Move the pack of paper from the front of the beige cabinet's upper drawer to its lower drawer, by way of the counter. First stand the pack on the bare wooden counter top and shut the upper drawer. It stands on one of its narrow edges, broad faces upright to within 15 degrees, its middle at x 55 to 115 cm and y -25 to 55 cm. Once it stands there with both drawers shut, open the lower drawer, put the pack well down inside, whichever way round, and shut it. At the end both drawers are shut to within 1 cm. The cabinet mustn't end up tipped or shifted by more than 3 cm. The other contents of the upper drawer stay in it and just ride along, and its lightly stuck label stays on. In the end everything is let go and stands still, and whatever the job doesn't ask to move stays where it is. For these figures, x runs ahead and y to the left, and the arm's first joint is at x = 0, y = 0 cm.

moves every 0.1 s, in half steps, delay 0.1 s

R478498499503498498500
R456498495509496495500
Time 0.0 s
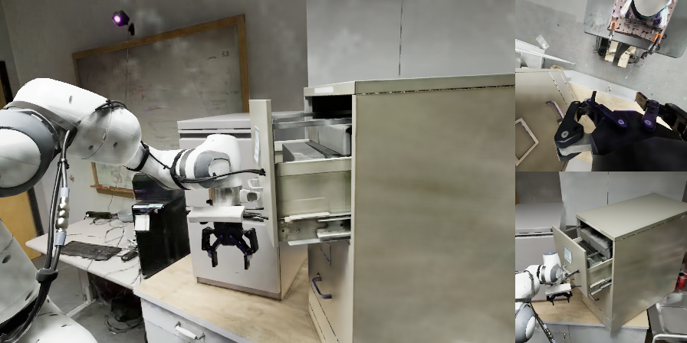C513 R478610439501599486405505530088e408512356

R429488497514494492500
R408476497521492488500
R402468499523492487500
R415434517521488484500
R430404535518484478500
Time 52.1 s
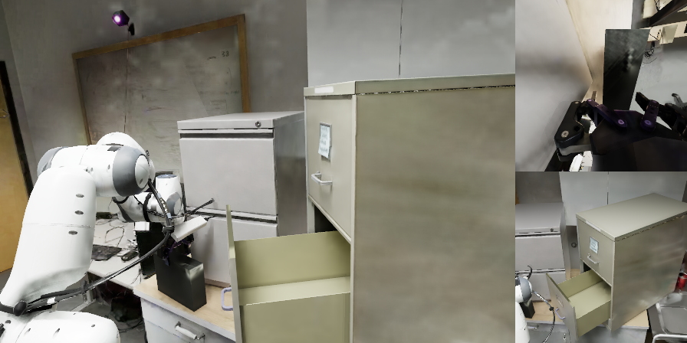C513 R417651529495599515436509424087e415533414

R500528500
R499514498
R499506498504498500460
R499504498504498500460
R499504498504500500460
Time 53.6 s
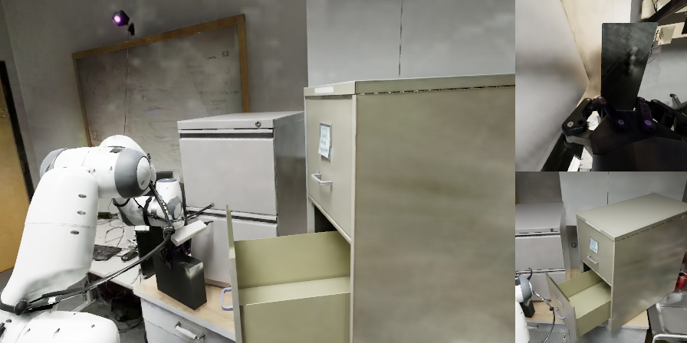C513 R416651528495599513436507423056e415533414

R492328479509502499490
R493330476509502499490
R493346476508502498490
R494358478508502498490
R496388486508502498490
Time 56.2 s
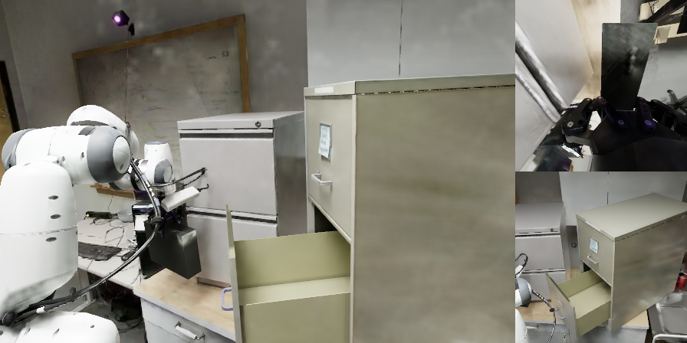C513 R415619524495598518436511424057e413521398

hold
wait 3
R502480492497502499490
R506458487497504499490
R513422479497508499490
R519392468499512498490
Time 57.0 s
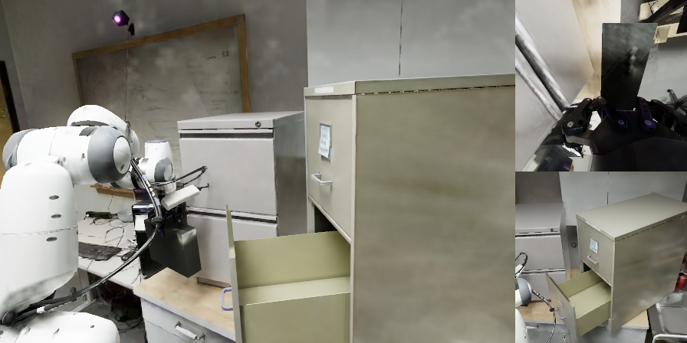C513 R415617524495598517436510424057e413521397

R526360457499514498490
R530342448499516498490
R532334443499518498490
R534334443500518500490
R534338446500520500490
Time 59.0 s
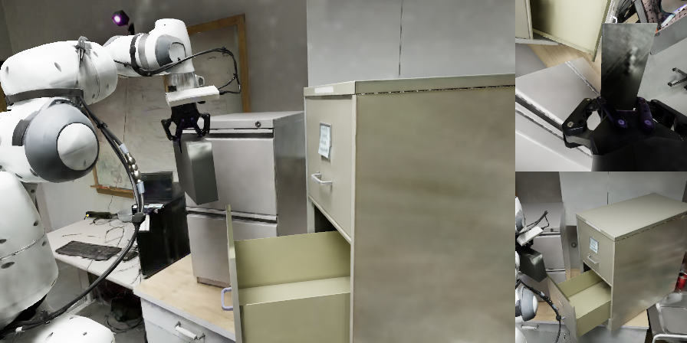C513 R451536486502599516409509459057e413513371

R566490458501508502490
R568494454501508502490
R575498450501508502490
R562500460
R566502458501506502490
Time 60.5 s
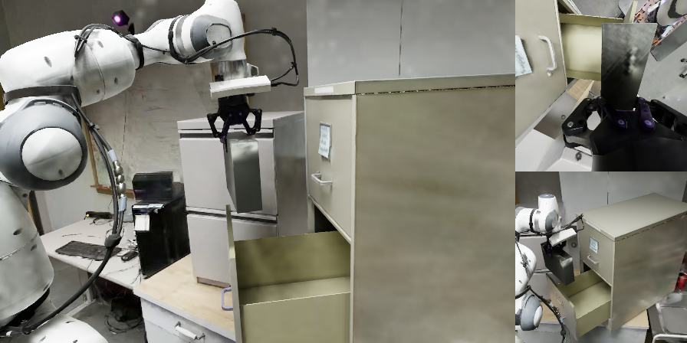C513 R489534458503599514402506482057e417512365

R559516466504504502490
R555536471504504502490
R552556477504504502490
R554572478504504502490
R545564486
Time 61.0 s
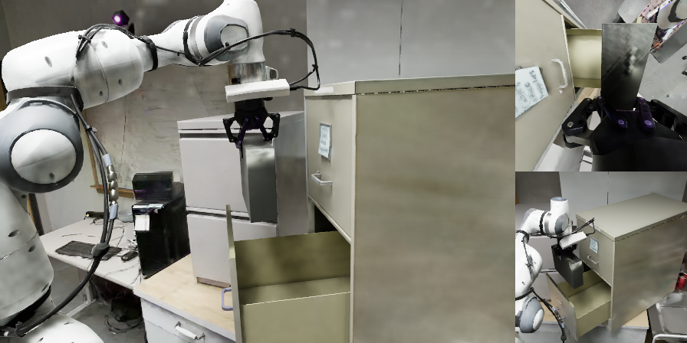C513 R499538449503599513401504488057e418512364

R532572491
R520580498506498499490
R513592502506496499490
R505580501506496499490
R502586499505496497490
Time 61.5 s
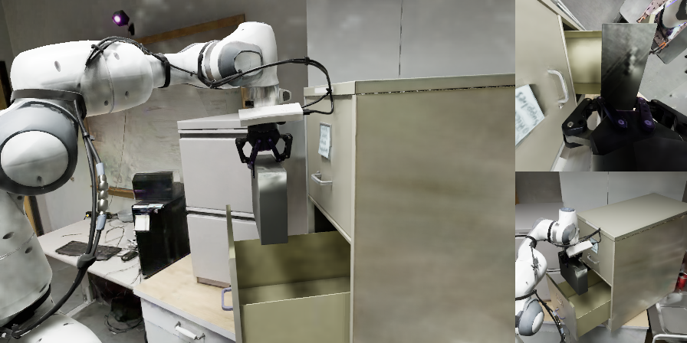C513 R505551447502599512400503491057e417512362

R501588497505496497490
R501596497507496496490
R500580496505496497490
R499584494504496495490
R497586495504494495490
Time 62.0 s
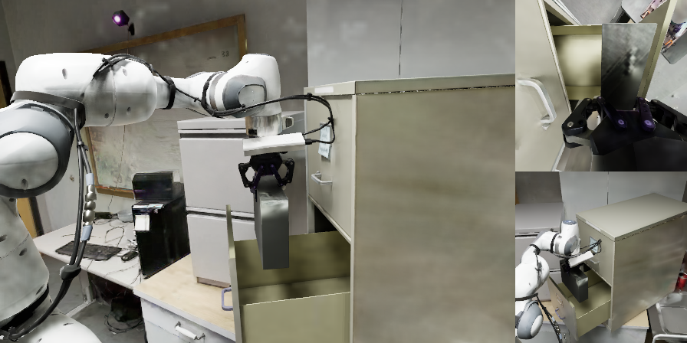C513 R505567447501599513400502491057e416512360

R499594494504494495490
R498578492504494495490
R498582492504496495490
R498584492504496495490
R498592492504496495490
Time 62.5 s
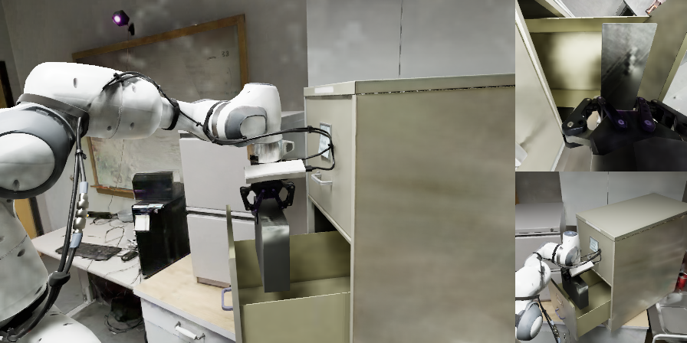C513 R505582448502599513400503491057e416512359

R497576490502496496490
R497580490502496496490
R499584491502496496490
R503592494502494496490
R503578494502494496490
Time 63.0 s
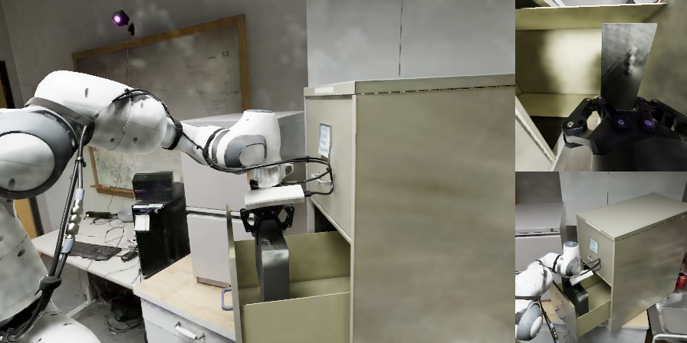C513 R504597448502599514400503491057e416512359

R503582494503496498490
R502586496
R502572496503496498490
R499568498
R497560499504496500490
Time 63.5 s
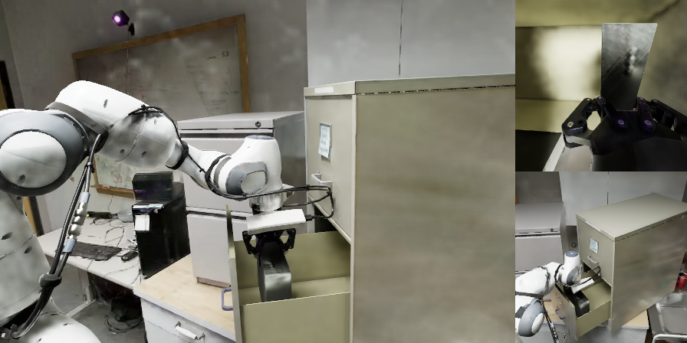C513 R505612447503599512401504490057e418512362

R497552499506496499490
R497548499507498500490
R496532498507498500490
R496518498505498501490
R495508499505496501490
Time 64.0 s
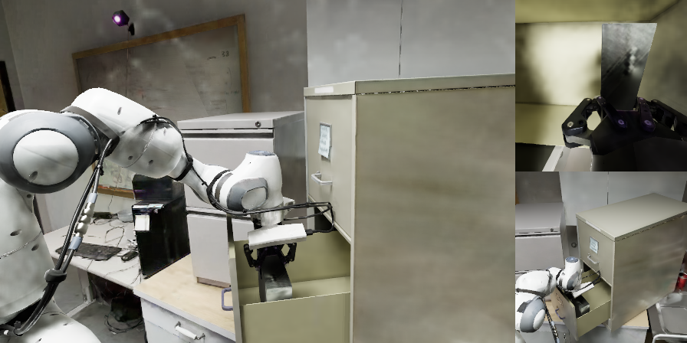C513 R506620447503599512401505490057e420513365

R495508499505496501490
R494506497505498501526
R494504497505498501526
R494504497504498500526
R492508493503498501519
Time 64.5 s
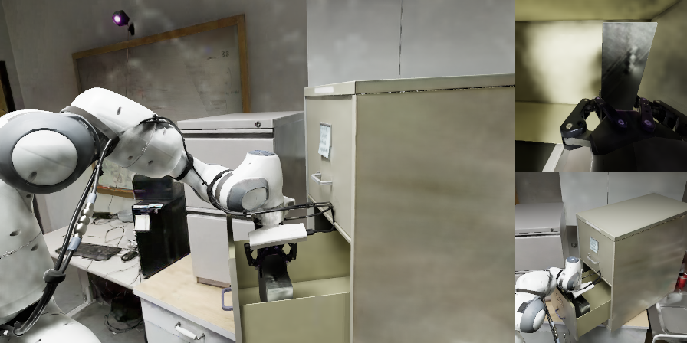C513 R506618448504599515401506490072e419512364

R487498489499498503511
R483486487496498505500
R482452485494498506500
R477422481492498507500
R477396481491498508500
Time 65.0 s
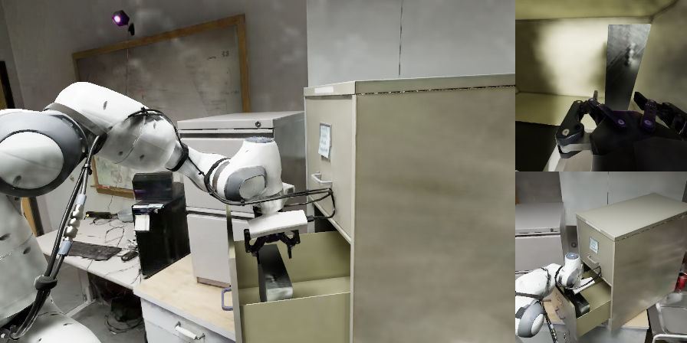C513 R507608449506598519401508490082e417512361

R476386479488500507500
R479388480488500507500
R482394480485502506500
R487424482484504505500
R491450484484504505500
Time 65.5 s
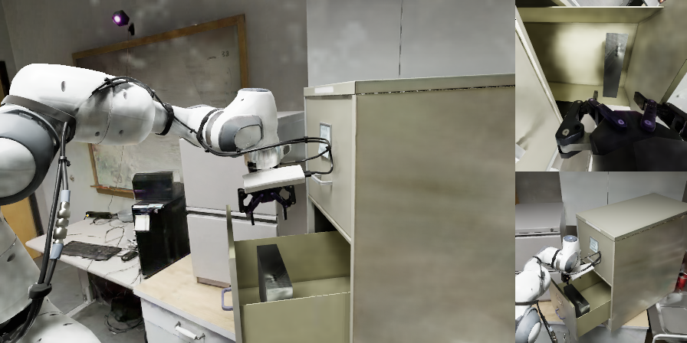C513 R505580448505597522401508488082e413512354

R495492487484504505500
R497522488482504506500
R497540488482504506500
R498546489482504506500
R498548489482504506500
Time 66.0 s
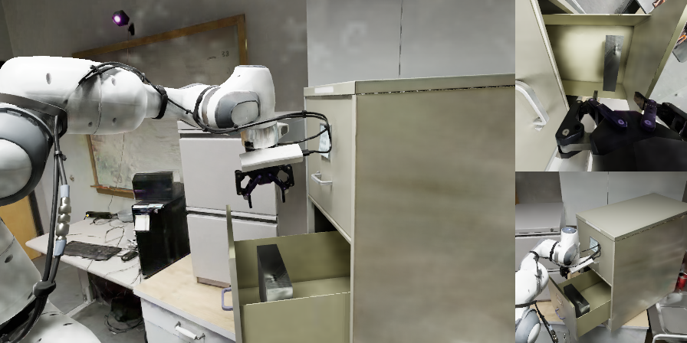C513 R504570448505597522401508488082e412512354

R498548489482504506500
R500542496486504504500
R499528498490502503500
R499512498
R499500498
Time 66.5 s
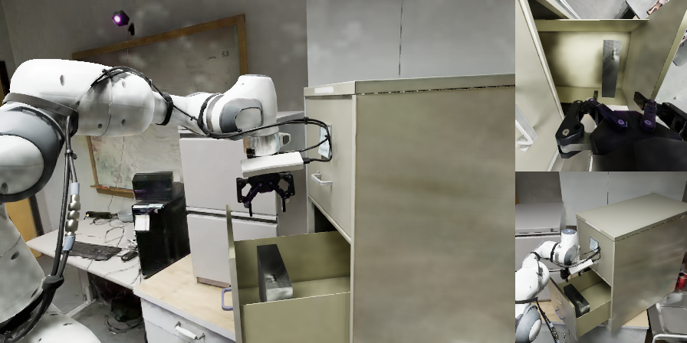C513 R504577447503599515401505489082e414512356

R499492498
R499492498
R499494498
R496498498
hold
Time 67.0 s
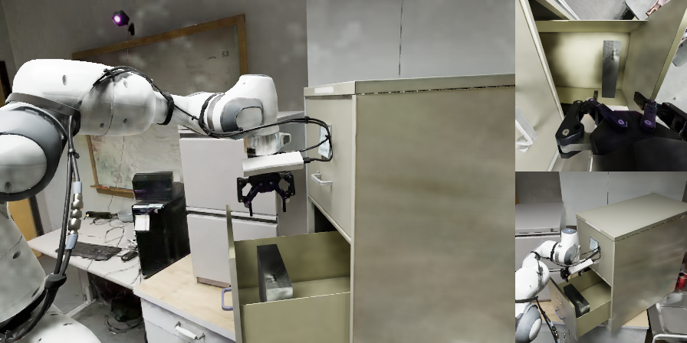C513 R504576447503599514401504489082e414512357

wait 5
R499504498
R499504498
hold
hold
hold
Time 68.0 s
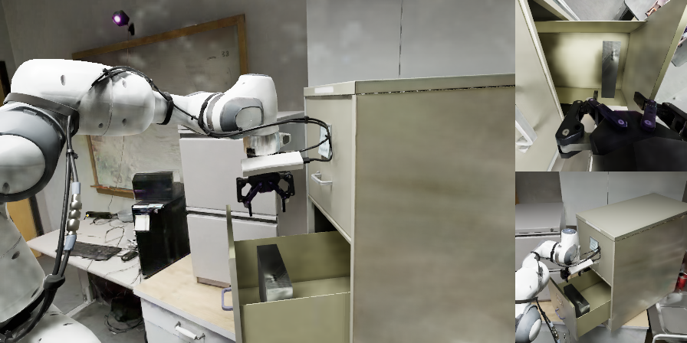C513 R504576446503599514401504489082e414512356

hold
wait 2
R485486506500500493490
R469470511498500489490
R443460514497502483472
R424456516496502477480
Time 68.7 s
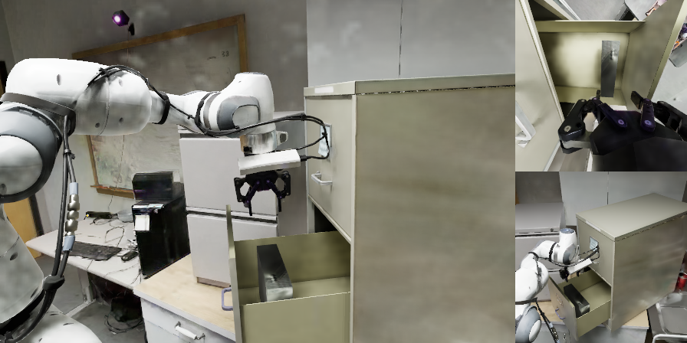C513 R501573448506599514401507488070e412512354

R417460513496502477482
R411474510496504477471
R410486508498504476480
R410496508498504476481
R434502506498504480490
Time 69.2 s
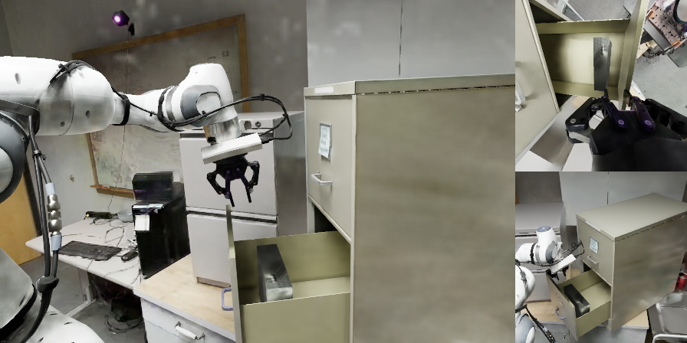C513 R486568450517598511402519488037e405513347

R433504508498504480479
R432506509500504479480
R422506513499504475480
R438506513500504479487
R450528513500504477485
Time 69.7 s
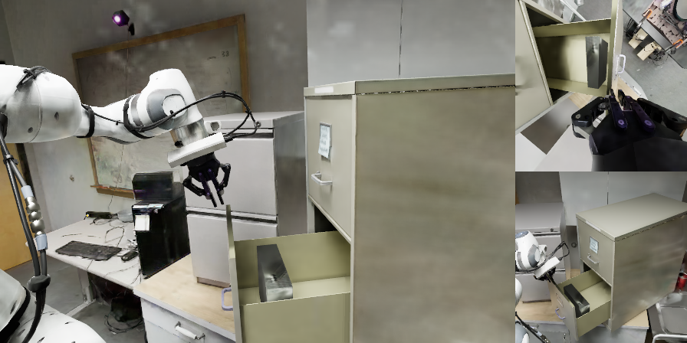C513 R471568452528595509405529489014e398515341

R461550516498504473488
R464568518499504470491
R480584518499504470500
R498592517500504472500
R514592513499504475500
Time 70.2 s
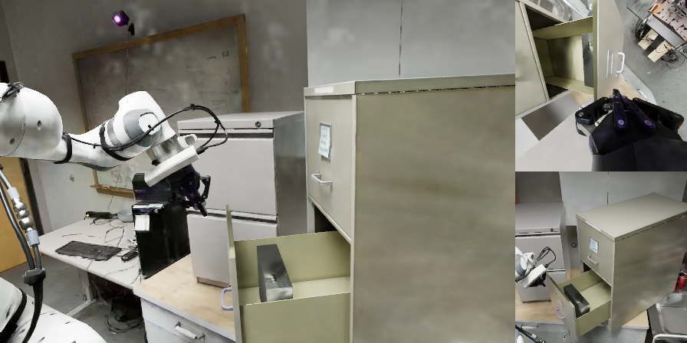C513 R462579456544589507411545489000e394516339

R541574511500504479500
R562554515501504486500
R569530516501504490500
R567516517501504495500
R558506517
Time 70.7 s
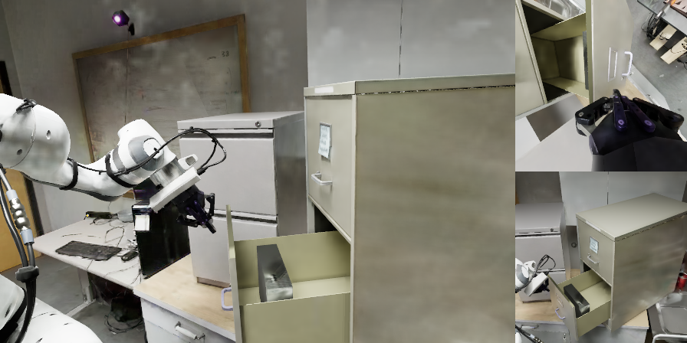C513 R469589456552585507415552490000e393515341

R554502517
R552498518
R555496519
R563496521498498497500
R570496522499498494500
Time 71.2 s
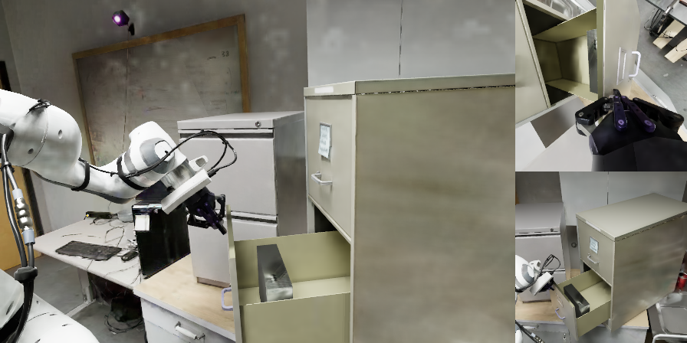C513 R475590456552585507415553492000e394514344

R597496525499498487500
R626494527501498481500
R629494527502500483500
R639494529502502480500
R643494528502502480500
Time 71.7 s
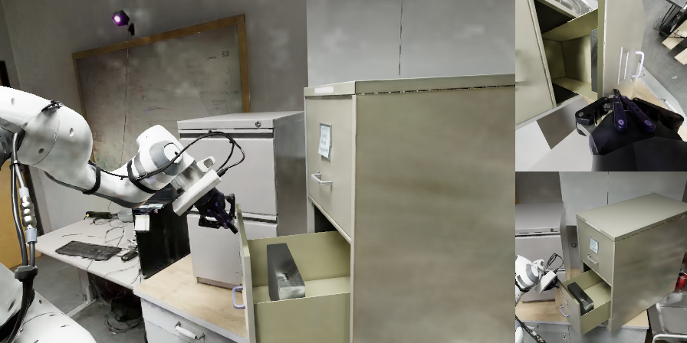C513 R484590457558581508419558490000e396513348

R639494529502502480500
R640492528502502480500
R643492528502502480500
R639492529503502482500
R641490529504502479500
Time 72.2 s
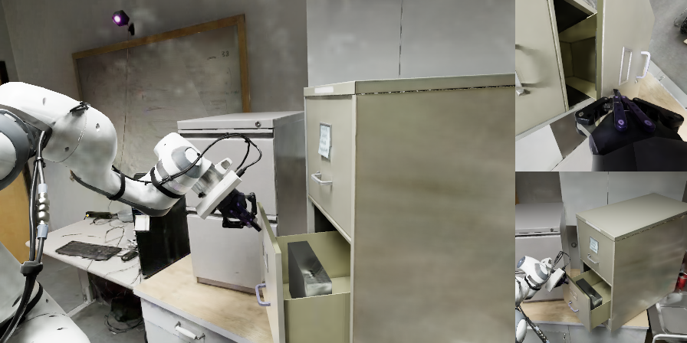C513 R501591459566575508426567490000e401512355

R646490529504502479500
R640490528504502479500
R643490528505502481500
R646490529505502481500
R638488527505502481500
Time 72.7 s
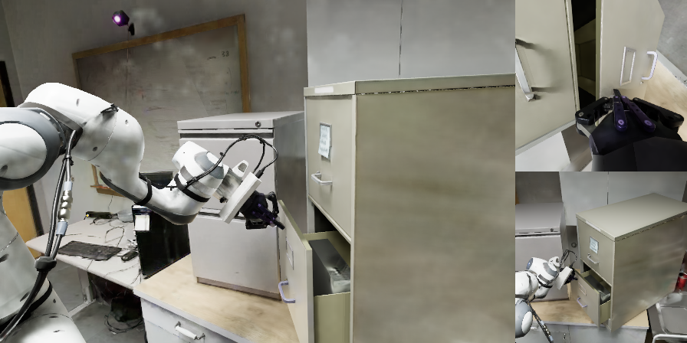C513 R519591461575566509435575491000e409512363

R632488525504502484500
R626488527505502485500
R613488525503502489500
R604488523503502494500
R595488521504500495500
